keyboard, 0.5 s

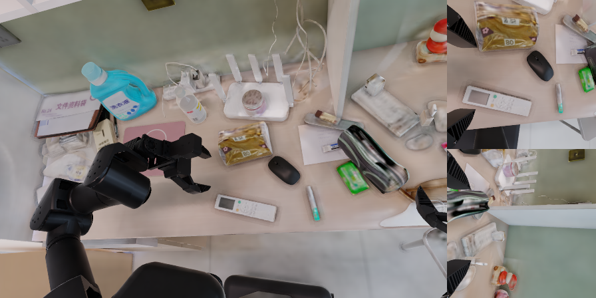R 258 718 186, -28 27 92, 96 -1 29, 94. L -277 770 255, 41 91 -1, 1 -1 -100, 85. Camera 939, -27 89 37, 96 29 0

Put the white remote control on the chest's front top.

L> d51 f44 s66 i1 e14 j8 x6
